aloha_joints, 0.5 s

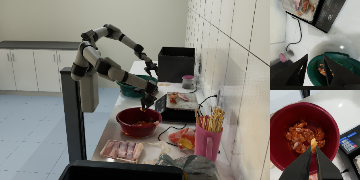R joints -69 49 -76 -73 7 -52 -77, 386 -180 146, -35 27 -90, 47 88 8, 12. L joints -98 68 -104 -99 37 28 -29, 428 331 209, 39 -1 -92, -85 -38 -36, 44. Camera 497 -1749 847, -10 93 -34, 99 11 0
[-1.717, 1.180, -1.816, -1.734, 0.647, 0.483, -0.508, 0.49, -1.209, 0.852, -1.331, -1.282, 0.126, -0.915, -1.351, 0.14]

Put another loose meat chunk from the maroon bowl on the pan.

[-1.717, 1.180, -1.816, -1.734, 0.647, 0.483, -0.508, 0.51, -1.223, 0.753, -1.296, -1.254, 0.197, -0.650, -1.277, 0.11]
